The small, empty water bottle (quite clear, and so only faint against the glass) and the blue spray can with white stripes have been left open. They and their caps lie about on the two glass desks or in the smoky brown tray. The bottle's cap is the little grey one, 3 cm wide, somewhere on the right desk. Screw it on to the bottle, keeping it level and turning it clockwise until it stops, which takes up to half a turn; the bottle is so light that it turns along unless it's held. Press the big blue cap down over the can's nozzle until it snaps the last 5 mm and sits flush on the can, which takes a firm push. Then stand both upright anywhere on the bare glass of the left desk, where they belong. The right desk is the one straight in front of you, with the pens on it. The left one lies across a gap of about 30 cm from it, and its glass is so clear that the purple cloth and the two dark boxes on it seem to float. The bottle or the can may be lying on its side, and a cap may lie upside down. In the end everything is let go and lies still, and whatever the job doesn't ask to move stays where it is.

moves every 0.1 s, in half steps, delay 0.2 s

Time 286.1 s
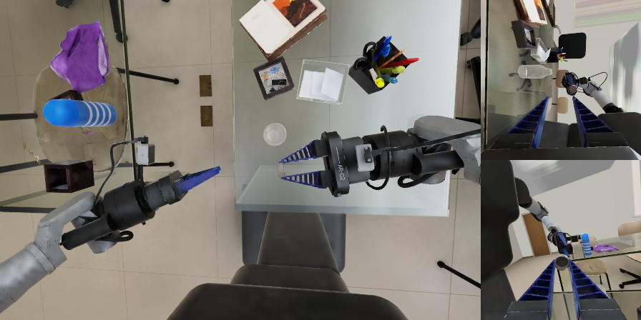C602 R496636228405473484479519596028e599598220 L469643227591515539513401508051e379578173

L574480505490514486500
Re503506492 L555494512499504496500
Re503506492 L527500508
L510498503
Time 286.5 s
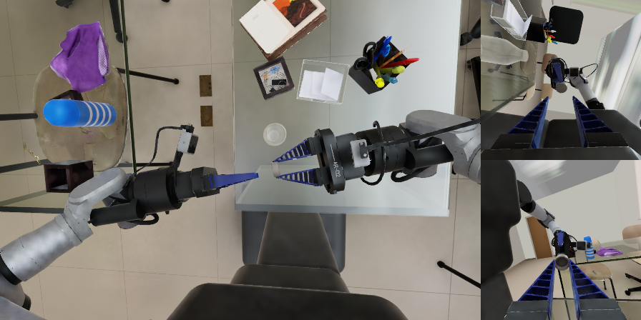C602 R494635228406471482476519595028e596599221 L488636227597503524499402519051e383588181

hold
hold
hold
L509502505
L519502509
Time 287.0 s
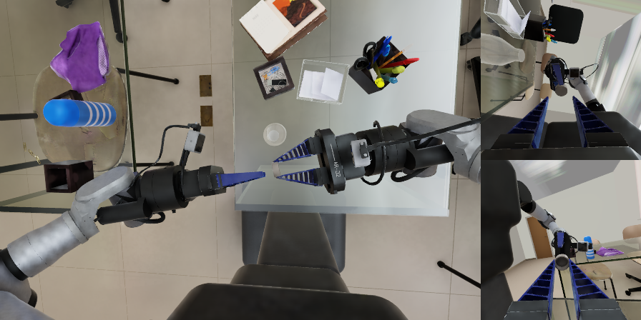C602 R494635228406470482476518595028e597600220 L490636227597503524498402520051e383590182

L523500509
L525500508
L521500505
L518498503
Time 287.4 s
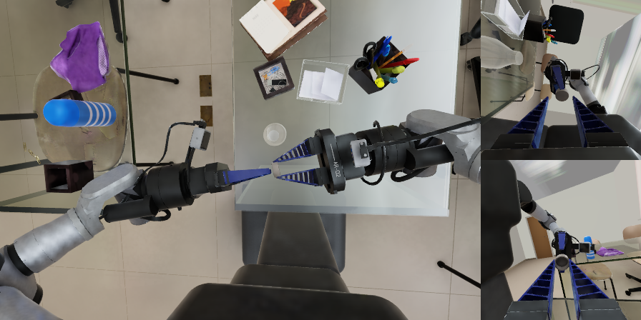C602 R494635228406471482476519595028e597600220 L494637229597503524498402520051e384592184

L510498501
L506498501
hold
hold
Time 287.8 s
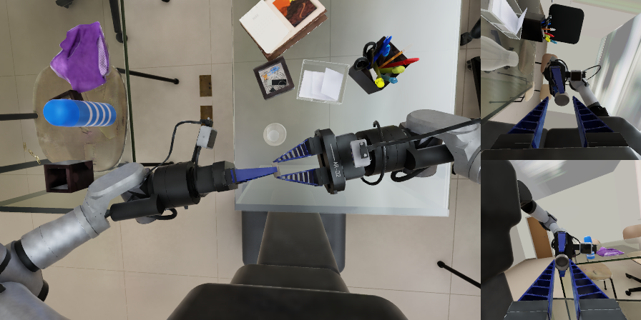C602 R494635228406471482476519595028e597600220 L497637229597503524498402519051e385594185

hold
hold
L500500500500502500460
L500500500500502500460
L500500502502500500464
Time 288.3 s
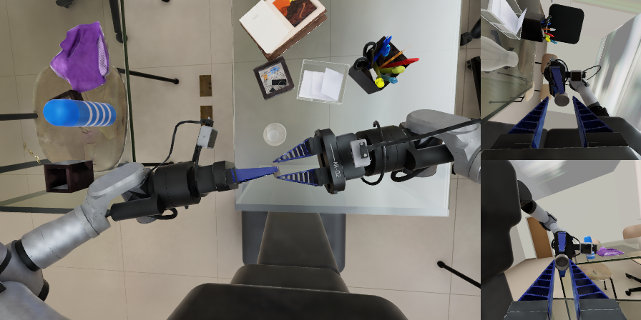C602 R494635228406471482476519595028e597600220 L497637229597503524498402520044e386594185

L500502500500500502473
L500502500500500502473
L498502500500500500473
L498502500
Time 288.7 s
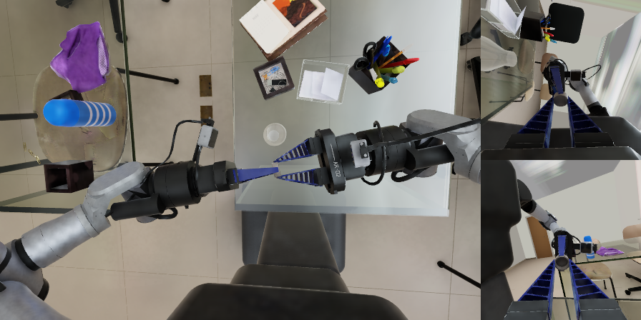C602 R494635228406471482476519595028e597600220 L497637229597503523498402519029e386594185

hold
hold
hold
R500500500500500500540
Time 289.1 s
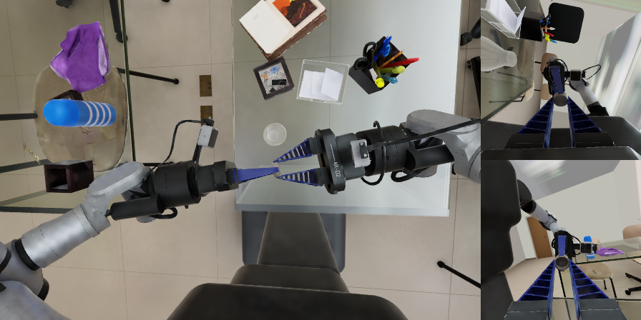C602 R494635228406471482476519595028e597600220 L497636229597503523498402519029e386594185

R500500500500500500540
R500502500500500500538
R500502500500500500518
hold
hold
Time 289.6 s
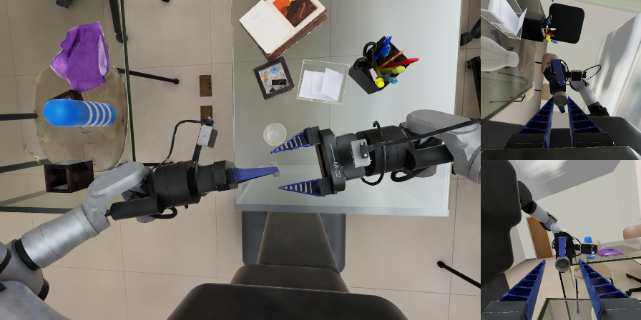C602 R494635228406470482476519595069e597600220 L497637229597503523499402519029e386594185

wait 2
R527512506
R557522512
R552562518506526487500 L481502507493496505490
R533594521512550475500 L462506513487490508490
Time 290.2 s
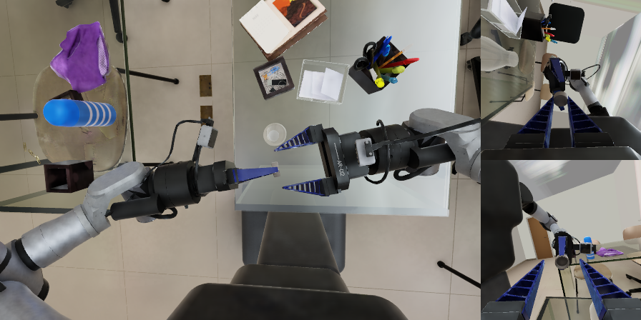C602 R498636229406470482476518595071e598601219 L497637229597503523499402519029e385593185

R520604513510556473500 L487522547467478519490
R514602516512558473500 L523534576450468527490
R510592514509552477500e514546405 L537524580449468529490
R505584511507546479500e497550407 L536524576449470531490
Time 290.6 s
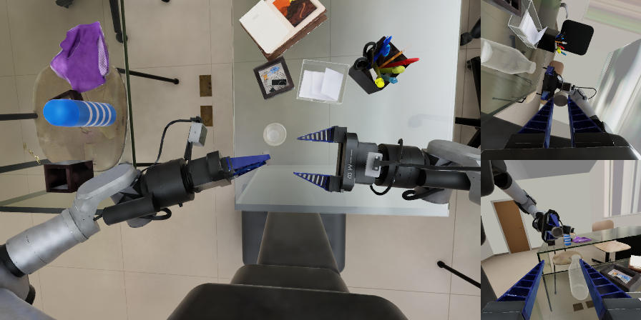C602 R504655234402486513512510599071e604604207 L493641237592519533506408538029e384588186

R502560512506534485500 L529520567449472533490
R501544506501524490500 L524516556449474535490
R501524506501514494500 L513508536452476540490
R500508500 L507500521456476542490
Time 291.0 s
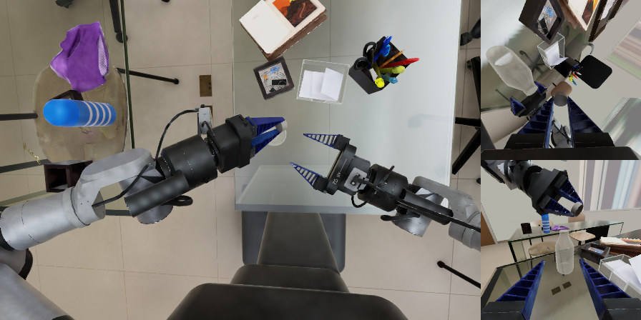C602 R505670236409498541541500591071e604612192 L498648252574555538512433574029e388584202

L496494497457476546490
L490488486459474549490
L483484475463472549490
L480486469465472549490
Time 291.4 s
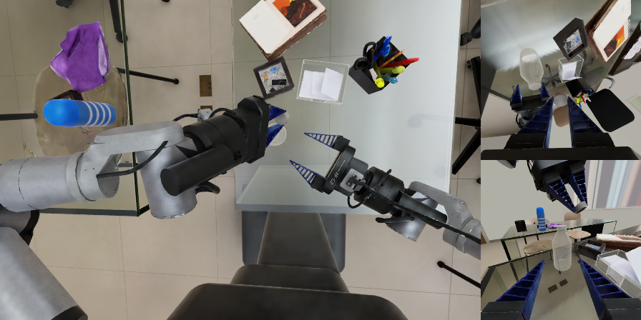C602 R505672237410500544544500590071e603614189 L497650253544587524511469594029e401577222

L479498467471474546490
L482508469476476543490
L489528480484488524490
L498540498495496507490
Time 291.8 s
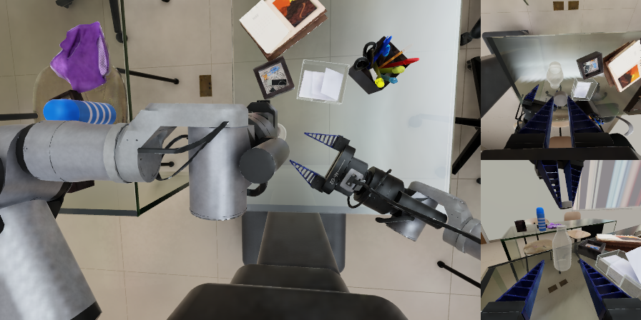C602 R505672237410499544544500590071e603614189 L493649245507600505497495600029e418574235

L496530499
L501510496
hold
hold
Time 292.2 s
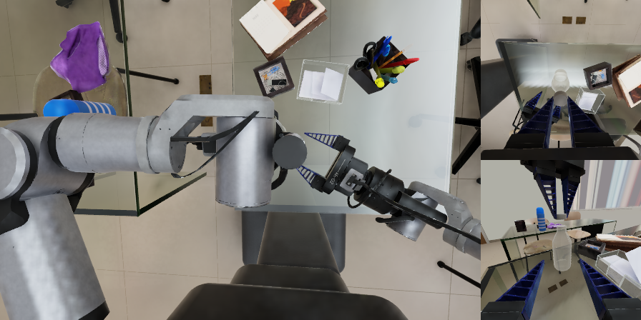C602 R505672237410500544544500590071e603614189 L491655244500600501494499600029e424576237

R482498510
R463498519
R445492529
R441494530
R450496527
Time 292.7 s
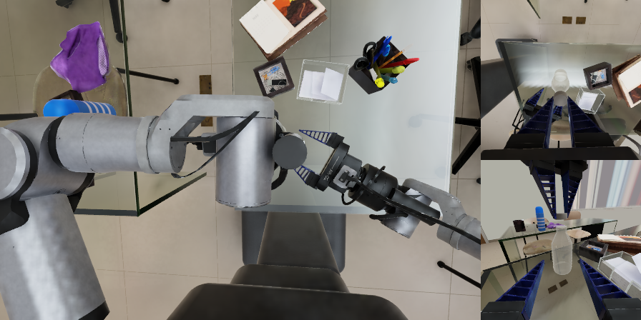C602 R501672239410500545545500590071e601615190 L491655244500600501494499600029e424576237

R458498522
R473500516
R482498510
R493500505
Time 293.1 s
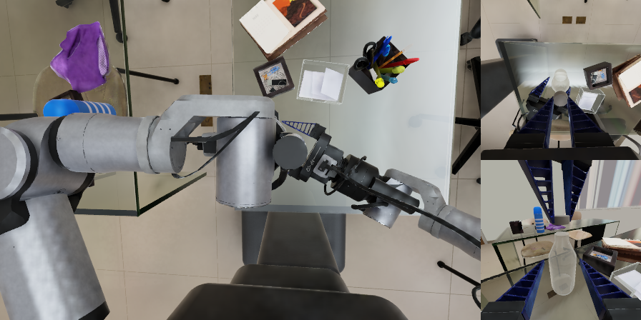C602 R492672244410500544544500590071e596619193 L492655244500600501494499600029e424576237

R495498503
hold
hold
R498500502500500500460
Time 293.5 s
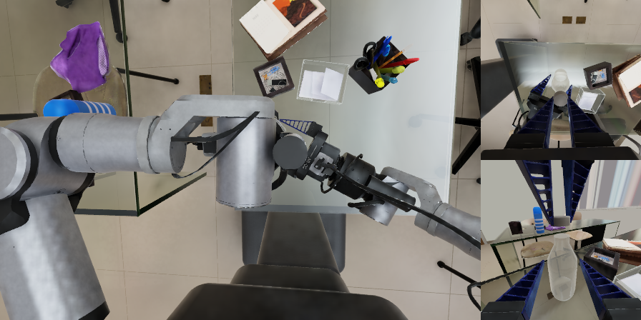C602 R490672245410500544544500590071e595619193 L492655244500600501494499600029e424576237

R498500502500500500460
R498498500500498500460
R500498500500500500460
R500500498500500500460
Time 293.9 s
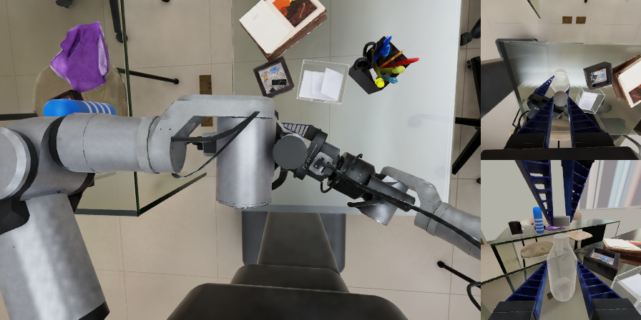C602 R490672245410500544544500590052e595619193 L492655244500600501494499600029e424576237

R500502498500500500460
hold
hold
hold
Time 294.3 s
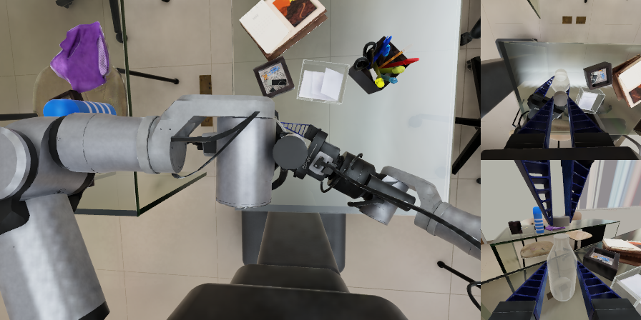C602 R490672245410500544544499590051e595619194 L492655244500600501494499600029e424576237

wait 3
L502506500
L506514499
L505518497
L502516498
L500514500
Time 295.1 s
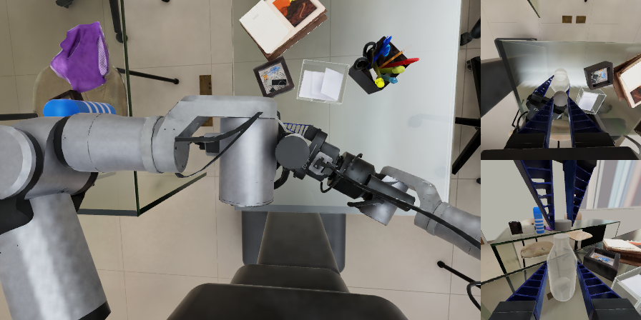C602 R490672245410500544544499590051e595619194 L492656244500600501494499600029e425577237

L500514500
L498512498
L500510500
L500506500
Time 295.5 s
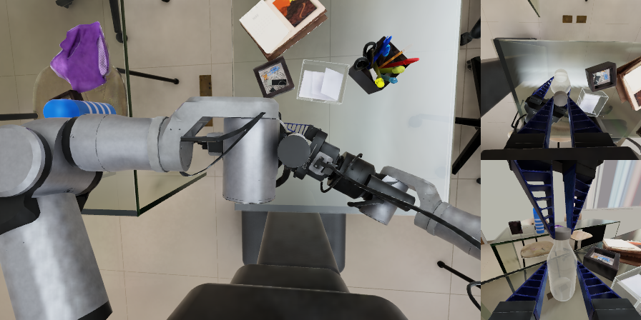C602 R490672245410500544544499590051e595619194 L493659244500600501493499600029e425579237

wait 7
L498504500500540500490
L498502500500580500490
L500500498500590500490
L500498498500590502490
